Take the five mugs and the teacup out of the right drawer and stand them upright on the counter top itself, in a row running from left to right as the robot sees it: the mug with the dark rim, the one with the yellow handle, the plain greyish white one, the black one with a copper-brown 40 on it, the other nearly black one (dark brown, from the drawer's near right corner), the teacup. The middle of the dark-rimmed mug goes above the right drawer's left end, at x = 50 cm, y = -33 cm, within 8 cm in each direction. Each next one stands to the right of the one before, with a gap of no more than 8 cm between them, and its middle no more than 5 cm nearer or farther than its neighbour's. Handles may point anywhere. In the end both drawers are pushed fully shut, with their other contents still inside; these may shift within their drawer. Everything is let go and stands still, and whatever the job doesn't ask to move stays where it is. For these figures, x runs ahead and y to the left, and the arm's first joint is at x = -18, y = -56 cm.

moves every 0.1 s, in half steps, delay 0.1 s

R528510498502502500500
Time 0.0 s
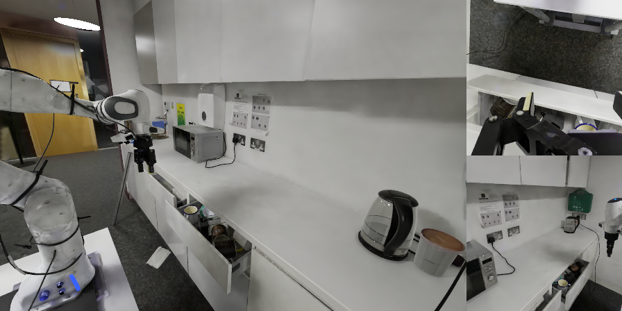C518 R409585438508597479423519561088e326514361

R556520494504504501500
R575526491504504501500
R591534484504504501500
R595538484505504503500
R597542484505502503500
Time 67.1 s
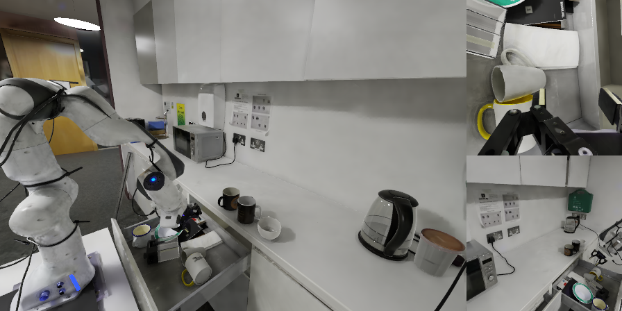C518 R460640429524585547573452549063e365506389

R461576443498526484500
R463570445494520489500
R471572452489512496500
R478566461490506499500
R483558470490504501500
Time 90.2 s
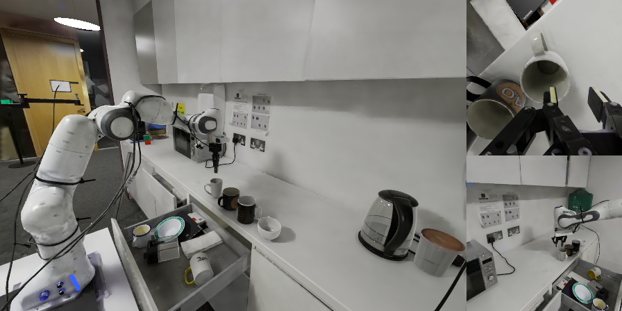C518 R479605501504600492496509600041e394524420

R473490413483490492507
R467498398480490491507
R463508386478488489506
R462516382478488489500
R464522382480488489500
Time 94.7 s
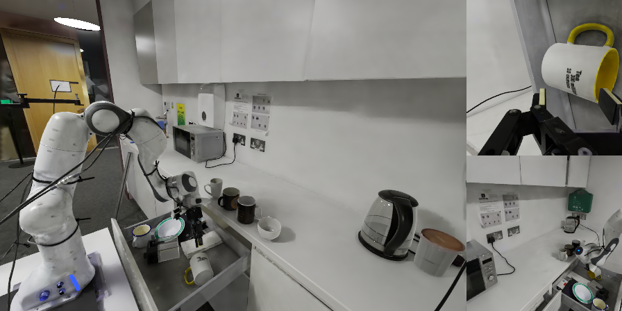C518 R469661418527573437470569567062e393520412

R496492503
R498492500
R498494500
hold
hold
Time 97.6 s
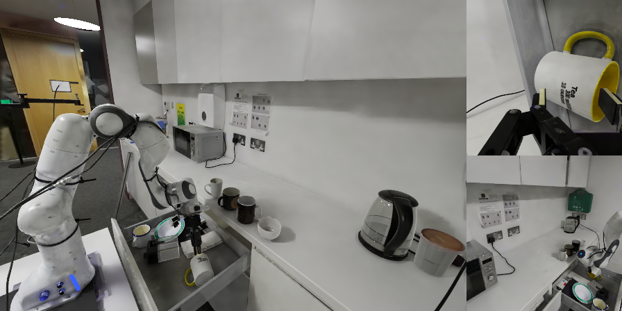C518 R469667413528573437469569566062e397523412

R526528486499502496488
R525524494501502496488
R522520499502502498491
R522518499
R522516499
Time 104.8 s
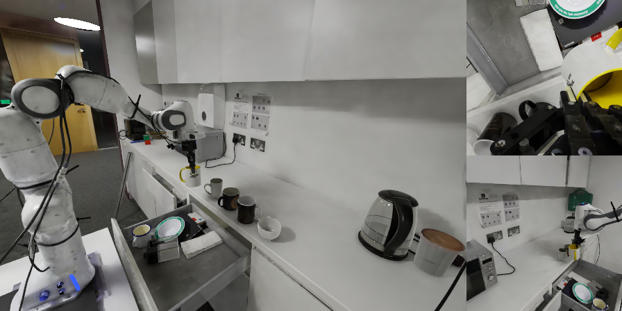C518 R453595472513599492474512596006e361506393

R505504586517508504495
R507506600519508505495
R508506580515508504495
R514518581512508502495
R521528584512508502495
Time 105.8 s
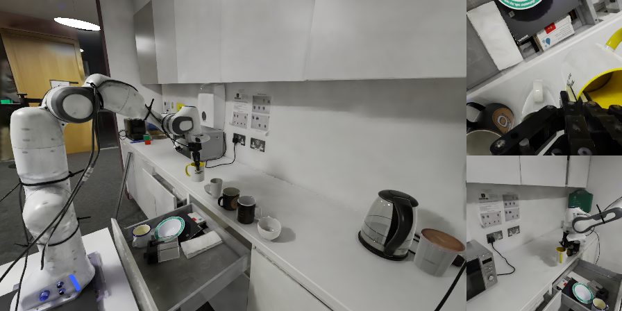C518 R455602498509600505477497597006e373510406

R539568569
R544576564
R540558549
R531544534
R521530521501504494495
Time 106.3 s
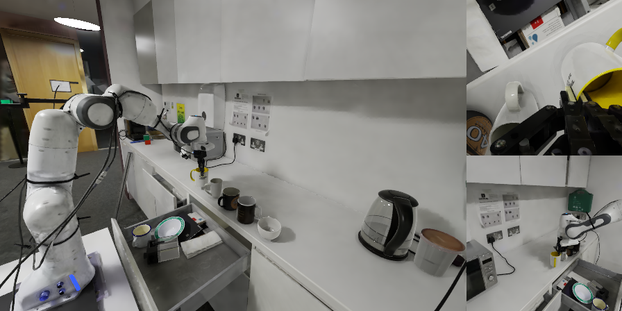C518 R459614506507600506478496597006e381515414

R514520514501502494495
R511518508501502494495
R509516507501502494495
R509518505501502494495
R509520505501502494495
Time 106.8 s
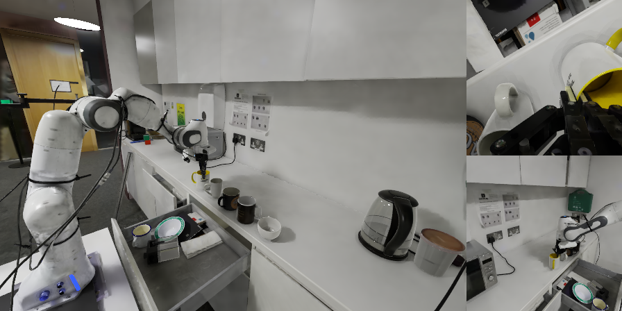C518 R461619508506600506478495597006e384517416

R507520503499502494495
R506514501499502494531
R506510501499504494531
R504504501501504494529
R504506499499504494519
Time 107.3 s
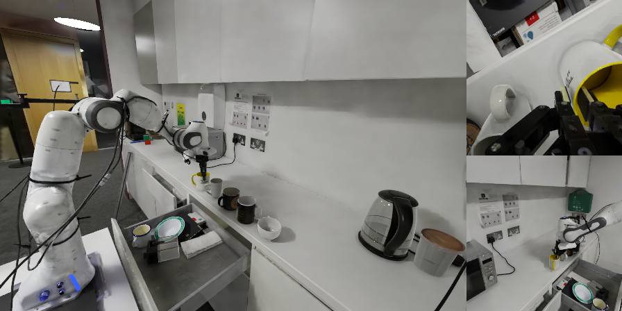C518 R461621509507600507478495597022e385518417

R502506498499502494509
R501508496499502494500
R501508496
R501508494
R499506492
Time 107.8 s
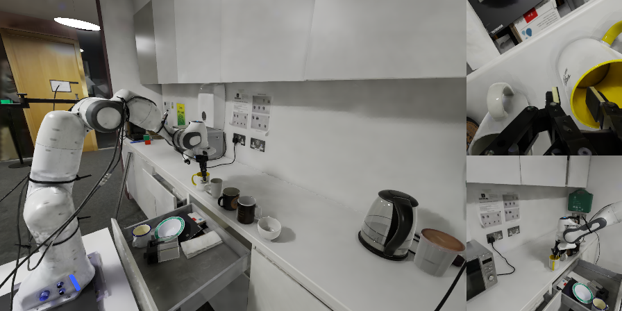C518 R462622510509599507478495598036e385518417

R499504494
R499500494
R499498496
R498472498
R498448498
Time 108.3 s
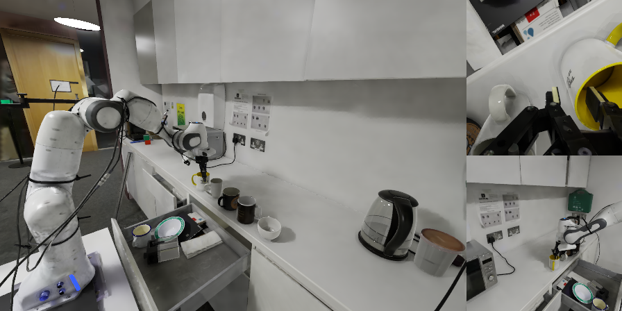C518 R462623509510599507479496598036e384518417

R498410498
R495380497
R496402499
R496438501
R494476503497500507500
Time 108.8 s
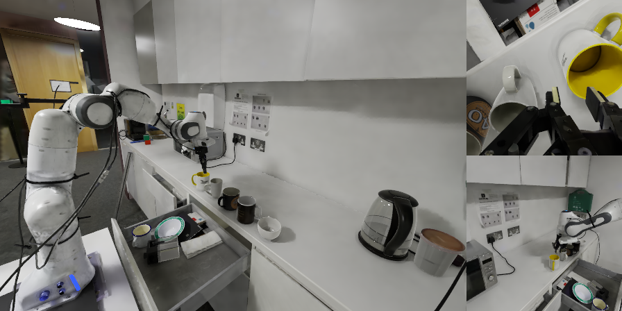C518 R462607508512599507479495598036e380515414

R497500505497498507500
R499506508499498506500
R500506512
R502502512
R501500508
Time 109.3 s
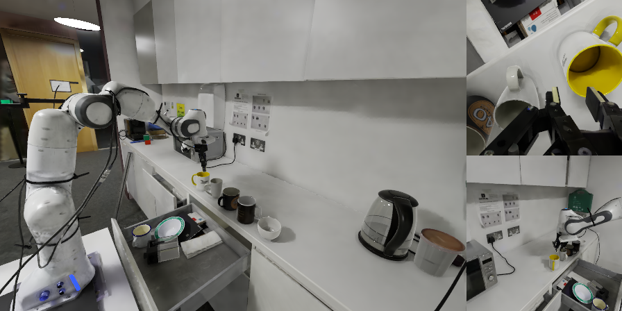C518 R461606508510599506480496598036e380515413

R501498504
hold
hold
hold
hold
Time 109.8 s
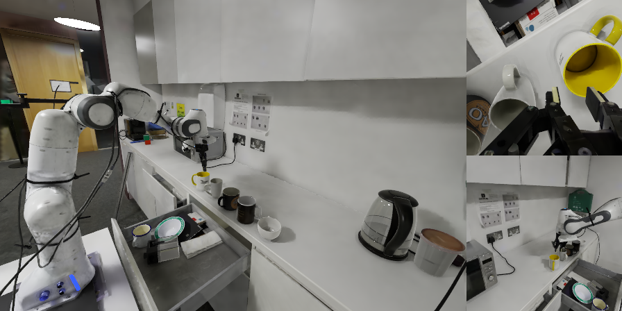C518 R462606509509599506479496598036e381515414

hold
R473506484498502500500
R447512469494502501500
R433516459494502501500
R422524449492502499500
R416528442491504497500
R412534438491506497500
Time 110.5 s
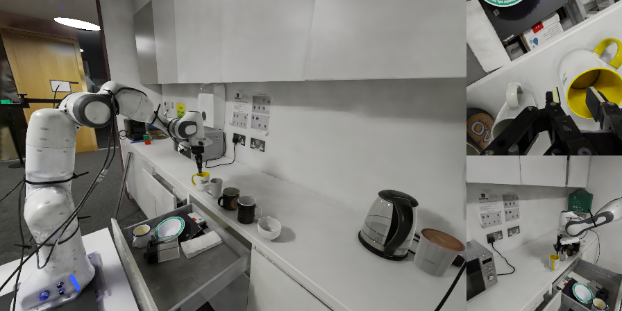C518 R455609507507600504477498597036e379514413

R434528449495506495500
R438530449495506493500
R437534447495506493500
R429542444495506493500
R445532454497506490500
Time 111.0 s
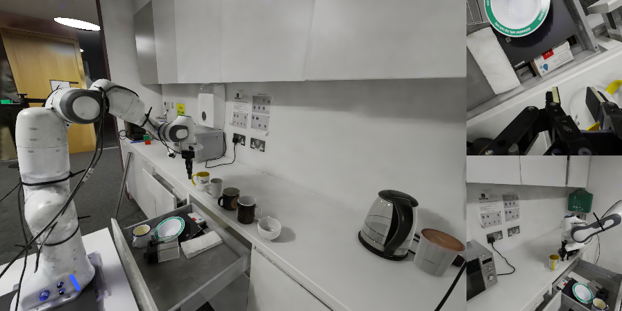C518 R441616499503600498477503597036e372511408

R442534452497504490500
R440536450495504491500
R431542446495504491500
R447532455497504490500
R445532454497504490500
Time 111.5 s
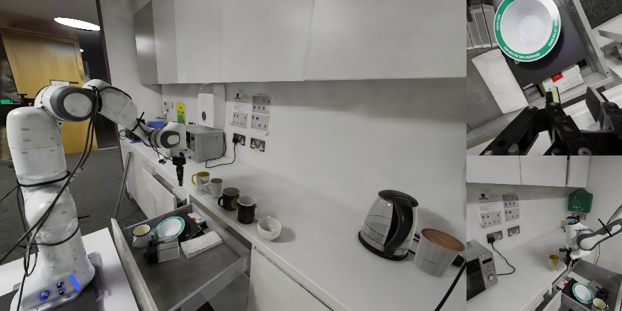C518 R429624492503600493477507597036e368509405

R442534452497506490500
R435542447495506491500
R449532457497504490500
R447534455497504490500
R445538454497504490500
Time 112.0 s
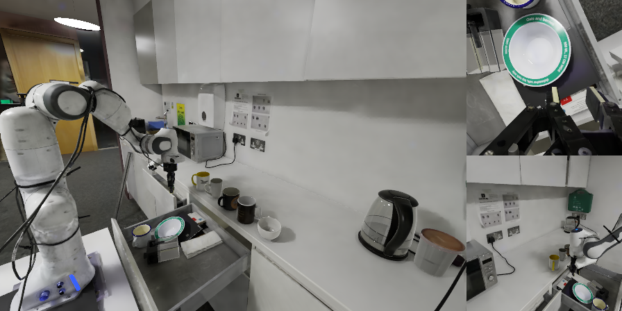C518 R418631486502599489478512597036e365508403

R436544451497504490500
R449534459499504490500
R447536457499504490500
R447536455497504492500
R438544451497502492500
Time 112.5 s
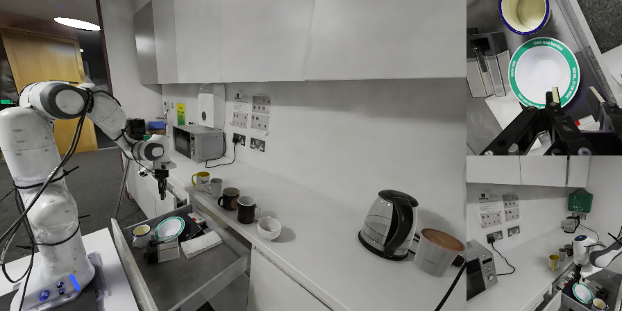C518 R407639480502599484478516596036e362507402

R451534459499502492500
R451536459499502490500
R449540457497504490500
R445544456497504490500
R454538462499502492500
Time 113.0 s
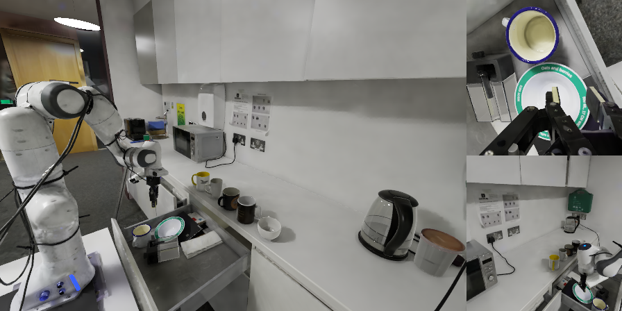C518 R397647473501598480478520595036e361507402

R461538467501502492500
R470536472503502491500
R474534476503502491500
R477532479503502491500
R479528483503502493500
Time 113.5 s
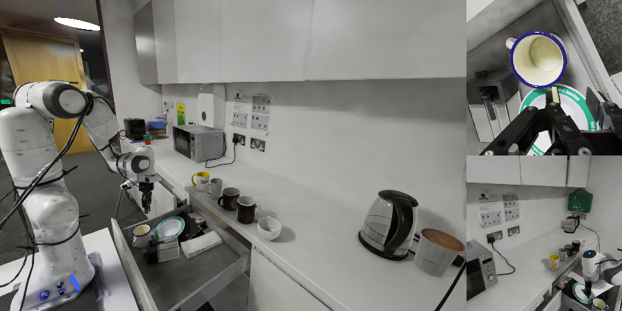C518 R390654468502598478478522595036e360507403

R482524487503504493500
R486522488503504493500
R486520488503502493500
R486520488503502493500
R486520488503502493500
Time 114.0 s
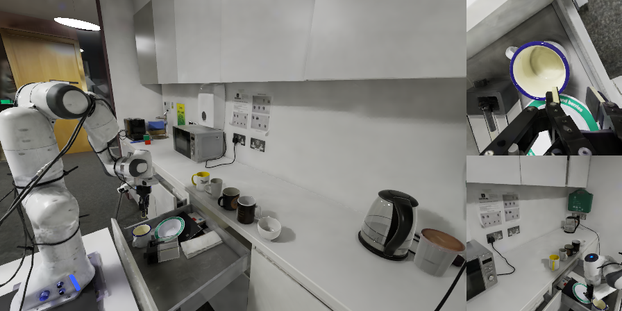C518 R387657466502598478478522595036e361508404

R489516492503502493500
R493512493503502493500
R495508495503502493500
R497506496505502493500
R497504496505502493500
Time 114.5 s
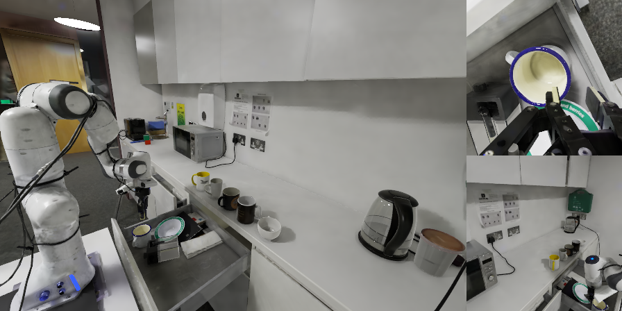C518 R386659466502597478478522595036e361508405

R497504494503502493500
R497502494503502495500
R497500496
hold
R502496498
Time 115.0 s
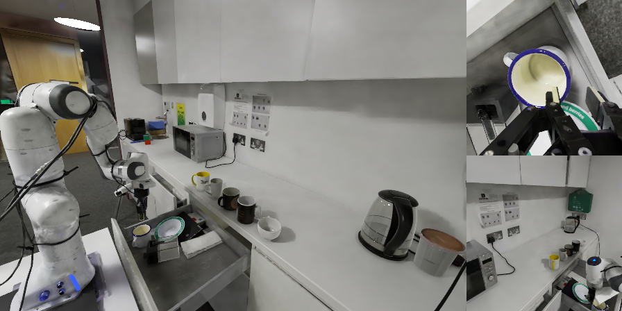C518 R385660465504598479480521596036e361508405

R504494497
R502494500
R502496500
hold
hold
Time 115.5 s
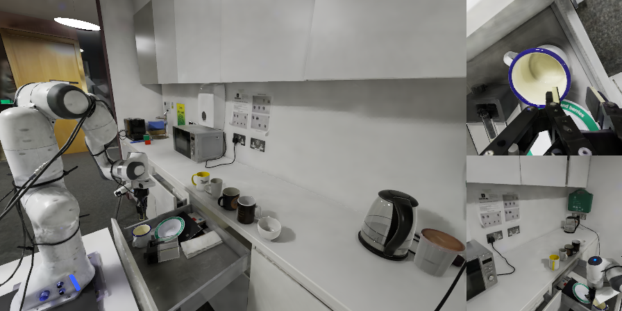C518 R385660465504598480480520596036e360508404

hold
hold
R501524494
R501546490499500504500
R502564486
R502578486497500507500
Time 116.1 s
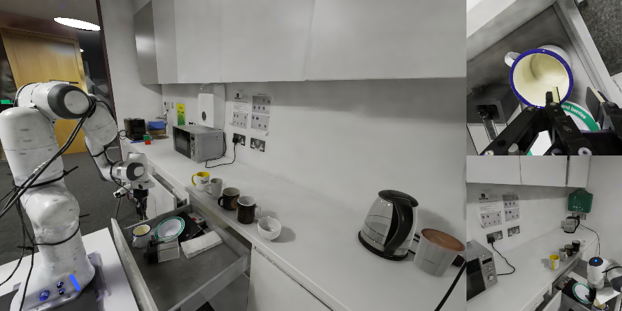C518 R385662464505598480479521596036e361508405

R502574490497502507500
R503568493499502506500
R504548501499502504488
R505530505500502502488
R507518509500502502491
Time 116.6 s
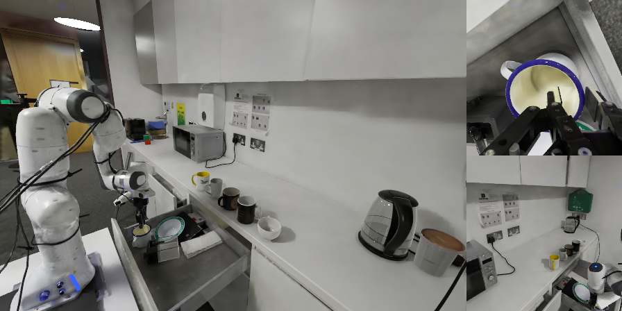C518 R385671461503598479478521595033e367511412

R508512511
R508510511
R508510511
R507510509
R505510505
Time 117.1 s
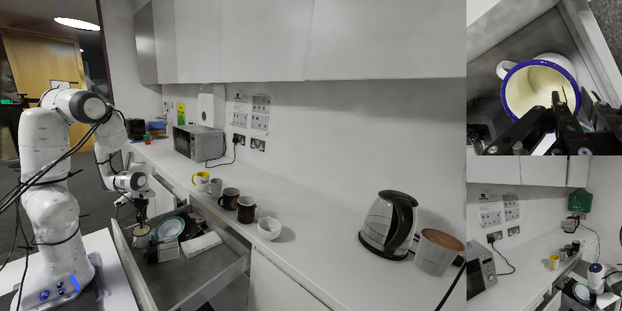C518 R385672462503598479479521595024e368512414

R502508502
R502504500
R502500500500500500476
R500498500500500500476
R500496500500500500479
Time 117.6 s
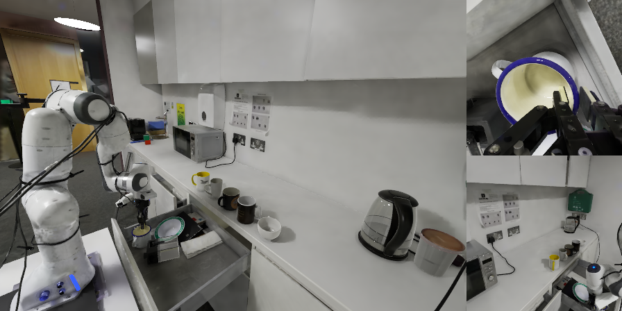C518 R386674462502598479479521596021e370513415

R498496498500500500490
R498496498500500500490
R498496498500500500490
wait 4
R498484498
R498472498
R500448498
R501426494
R503394491
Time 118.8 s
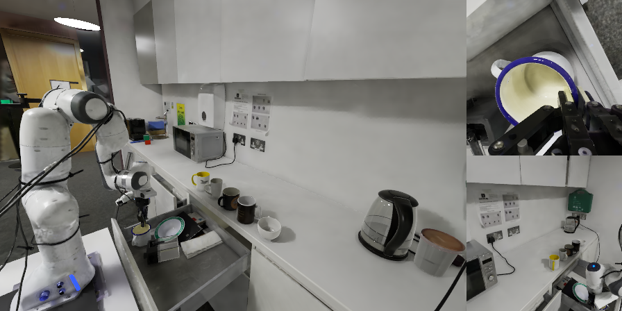C518 R385671463501598479481520596010e368511412

R502372488
R500352486
R498340486
R494380487
R491424491
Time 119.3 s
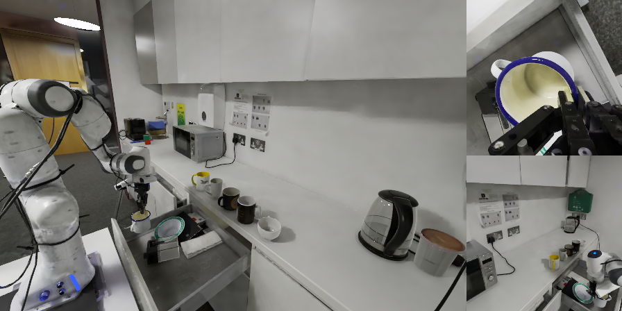C518 R387649463502598478482522596010e355506396

R487466494
R485492492499496504490
R485502494499496506490
R488500498
R494498501
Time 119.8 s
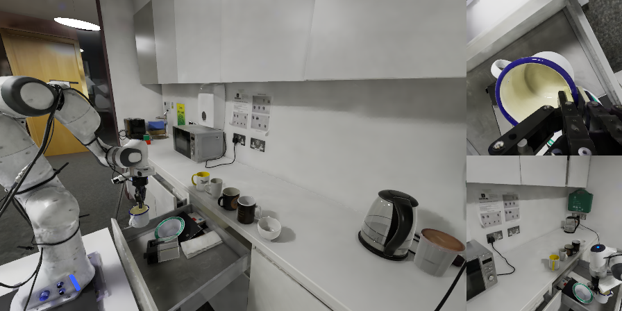C518 R386643462503598479480521596010e349505388

hold
R502496500
R502496502
R502496502
R502496502
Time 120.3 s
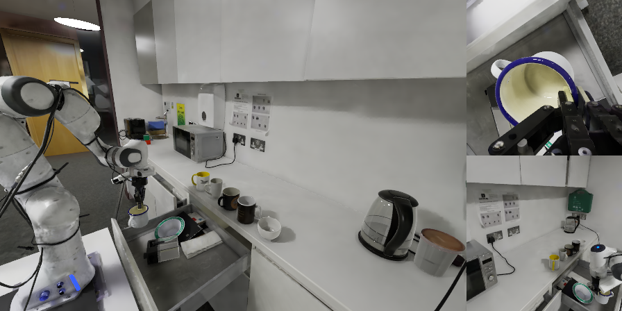C518 R385643462502598479479521596010e349505388

hold
hold
hold
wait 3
R509466517500492500490
R517432536500486500490
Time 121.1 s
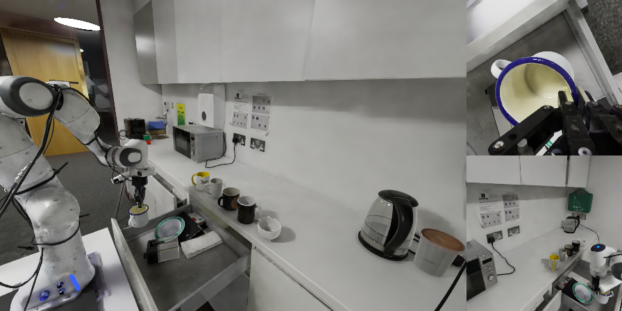C518 R386642462502598479479521596010e349505388

R532406564502476500490
R543394587504468499490
R552400602504464497490
R559410609502462498490
R558432603500464498490
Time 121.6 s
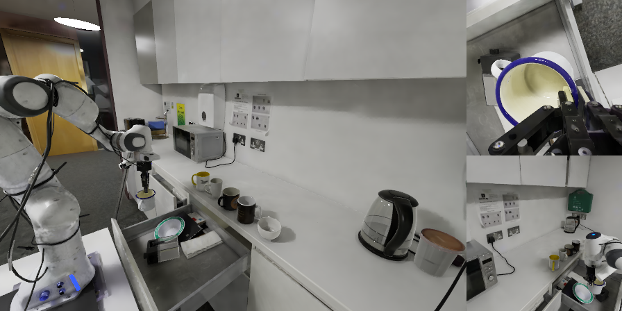C518 R391624475505598483463517591010e348505386

R555452597496468499490
R554466591496470499490
R543486568494480499490
R543488568496480499490
R545484574495478497490
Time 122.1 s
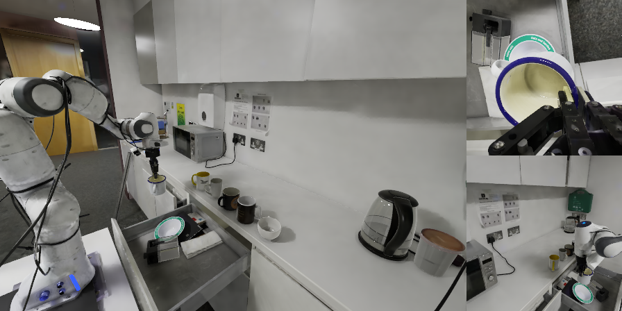C518 R398612489508599486447516583010e353506393

R551478583495474497490
R543486568495480497490
R545488572495480497490
R548488580495478497490
R552484589497476496490
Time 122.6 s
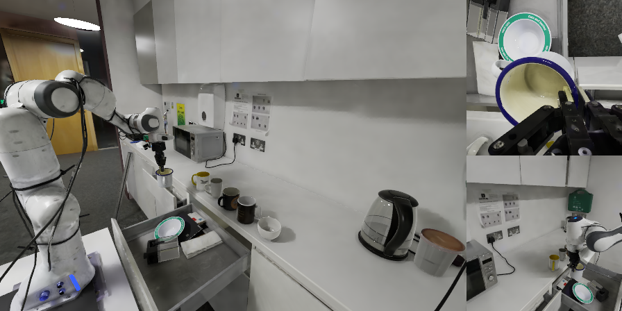C518 R403606500510599487436517575010e358507400

R541492575497482496490
R544496578497482496490
R547498584495478497490
R553494595495474497490
R544500578495482497490
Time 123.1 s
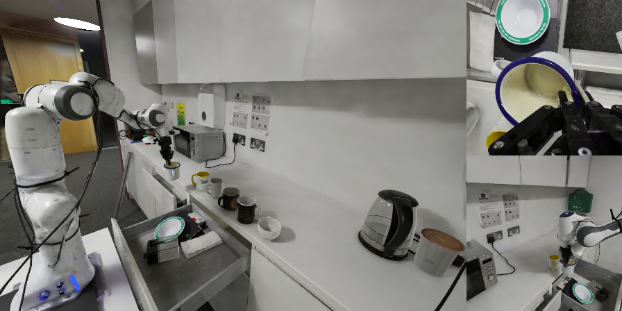C518 R409601512513599488427517566010e363509408

R545506584497482496490
R548510590497478496490
R553510599497474494490
R545514582497482496490
R545524586495484497490
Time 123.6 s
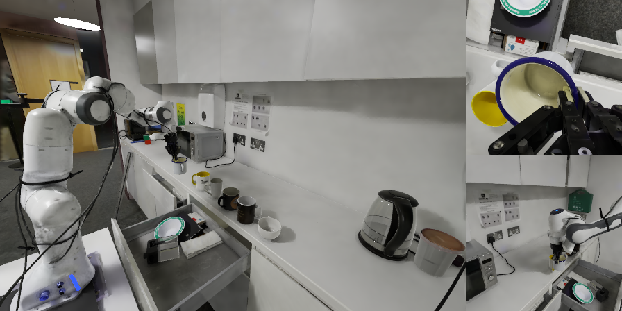C518 R416598525515598490419518556010e369514418

R548532590495482497490
R553536601497480496490
R545536582497486496490
R542554577497492496490
R541570573
